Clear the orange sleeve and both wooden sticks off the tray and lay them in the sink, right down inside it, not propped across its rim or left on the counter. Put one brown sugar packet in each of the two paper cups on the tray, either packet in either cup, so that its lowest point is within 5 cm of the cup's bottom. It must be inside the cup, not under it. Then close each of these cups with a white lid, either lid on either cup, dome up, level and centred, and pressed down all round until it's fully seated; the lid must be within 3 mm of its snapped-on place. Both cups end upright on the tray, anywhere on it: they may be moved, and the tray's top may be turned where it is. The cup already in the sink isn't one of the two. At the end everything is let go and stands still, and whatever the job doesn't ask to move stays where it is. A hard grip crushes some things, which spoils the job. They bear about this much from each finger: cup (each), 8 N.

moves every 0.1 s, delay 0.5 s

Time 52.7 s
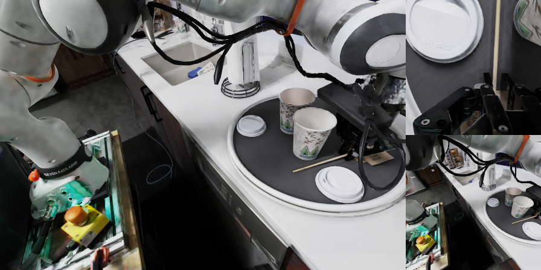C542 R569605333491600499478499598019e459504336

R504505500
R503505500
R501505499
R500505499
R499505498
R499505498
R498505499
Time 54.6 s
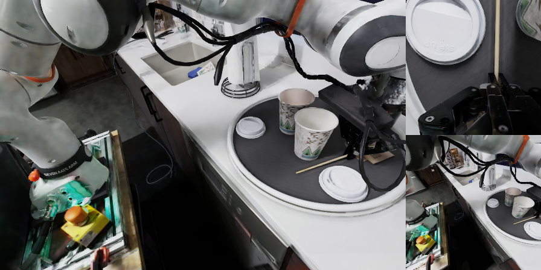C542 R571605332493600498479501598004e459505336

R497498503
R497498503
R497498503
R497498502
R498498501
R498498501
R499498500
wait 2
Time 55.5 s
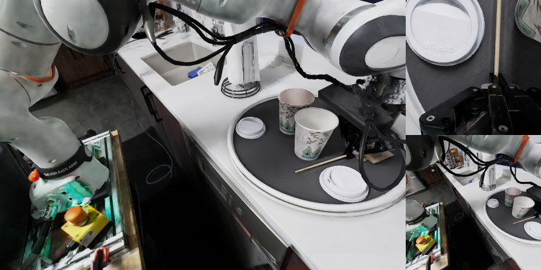C542 R570605332493600498479500598004e459505336

hold
hold
hold
hold
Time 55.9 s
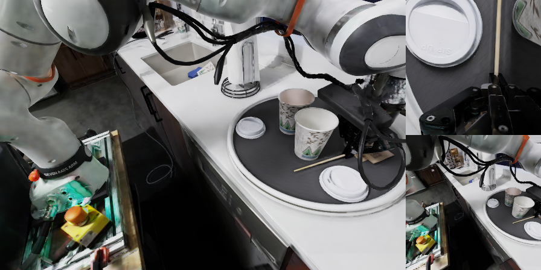C542 R570605333492600499479500598004e459505336

hold
hold
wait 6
R501489499
R502478498
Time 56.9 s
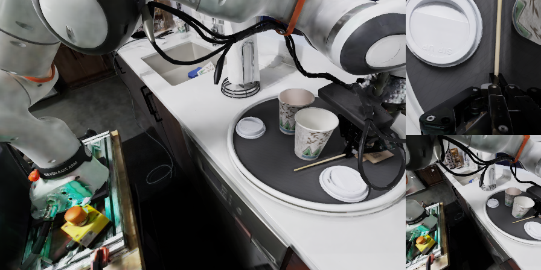C542 R570604333492600499479499598004e459504336

R504456496
R506438494
R508425493
R510419493
R507431498
R504445502501501499495
R492468512501503500495
R482483521501504500495
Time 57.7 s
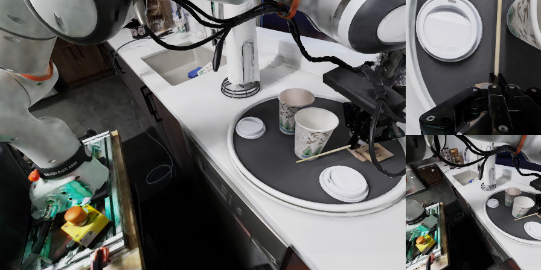C542 R570590331492600498479500598004e457500336

R464497535501507500495
R448503546501510500495
R435506554500512499495
R425507556500513500495
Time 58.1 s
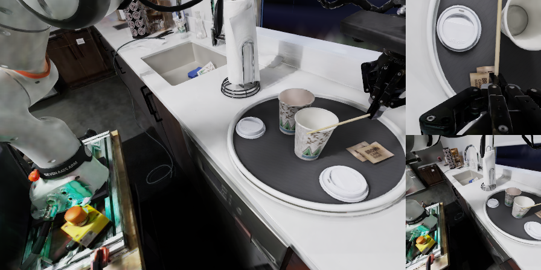C542 R570569331493600499480499598004e454494337

R415511556500513501495
R409518555501513502495
R411521553501514501495
R417517552501514499495
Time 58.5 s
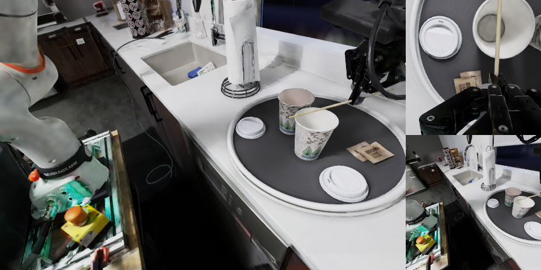C542 R562568343493600502486497599004e446483340

R424509552501514497495
R429503553501514496495
R433500555501514495495
R437499557501514495495
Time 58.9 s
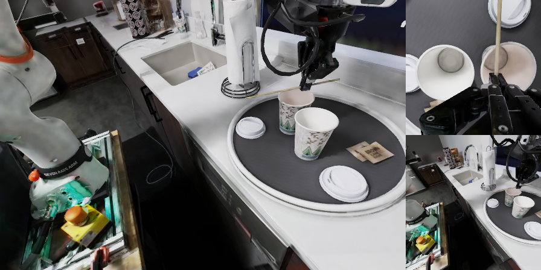C542 R539570361490599504497495600004e431468344

R440499559502514495495
R444499561502514495495
R448500564502514495495
R451500567503514496495
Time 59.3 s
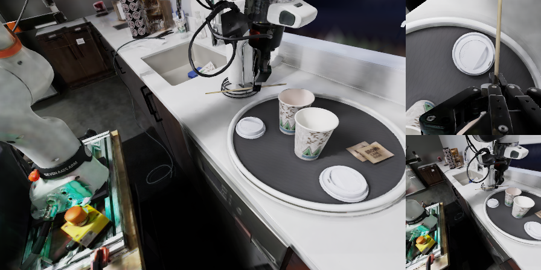C542 R515574377490599506509495599004e416460348

R456500571503514496495
R460500574503514496495
R466500578504514496495
R469501583504514496495
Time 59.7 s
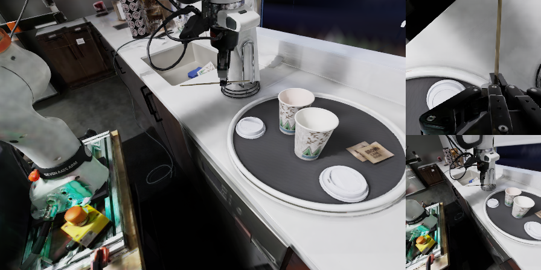C542 R494577395491599508521494598004e403455350

R474502587505514496495
R479503591505514497495
R484507595505514498495
R490509598504513499495
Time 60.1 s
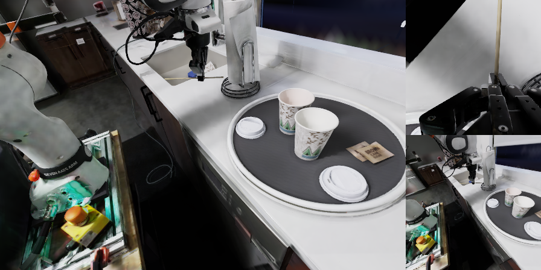C542 R477580415493599509532493594004e396454353

R496510603505513499495
R499511607505513500495
R502513610506513500495
R504515611505513501495
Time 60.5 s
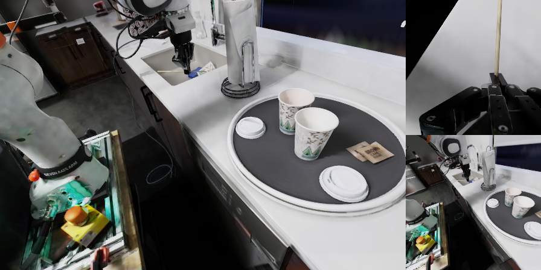C542 R465582436497599512544490589004e396455357

R506516612505514500495
R508518611505514500495
R508519611504514500495
R508521609503514500495
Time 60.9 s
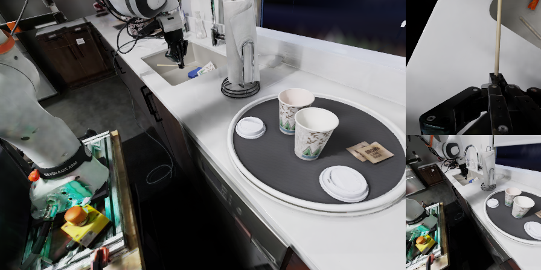C542 R458585460500599514553488584004e405460365

R508528604502513500495
R509535599502513499495
R511548585501511499495
R512559573501510498495
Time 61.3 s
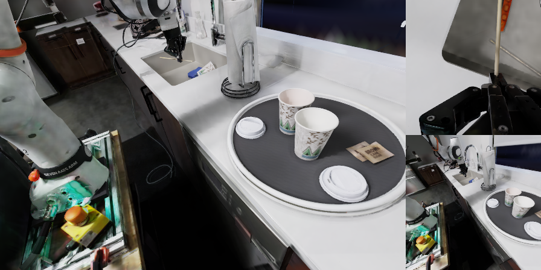C542 R453588487502598518563485576004e414469379

R514575555500508498495
R515587542500506498495
R515594531500504497495
R516596525502503497495
